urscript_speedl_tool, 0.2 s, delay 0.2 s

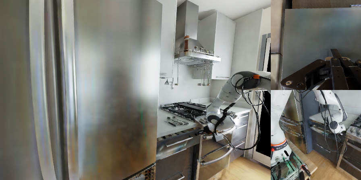R 625 529 950, -40 70 60, -88 -10 -47, 0. Camera 450, 0 9 100, 100 -2 0

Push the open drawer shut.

speedl(in_tool([-0.039, 0.003, 0.043, 0.04, -0.06, -0.02]), a=5)
rq_move(255)
